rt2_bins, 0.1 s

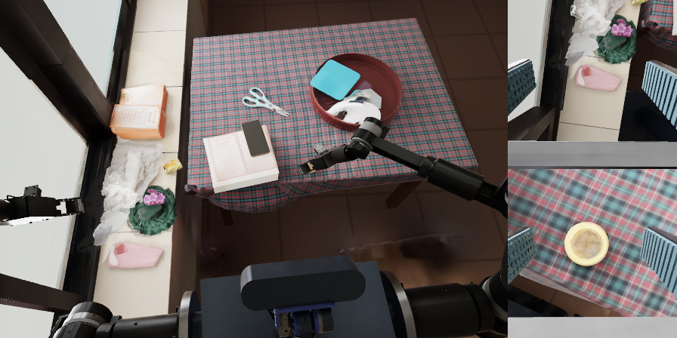R 550 -185 46, 39 18 -91, 42 -91 0, 83. L 305 498 410, 32 -1 -95, 8 -100 3, 84. Camera -24 59 1212, 44 -2 -90, -10 -99 -2

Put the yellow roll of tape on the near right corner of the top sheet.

0 128 129 124 128 128 128 15 128 128 128 128 128 128 0
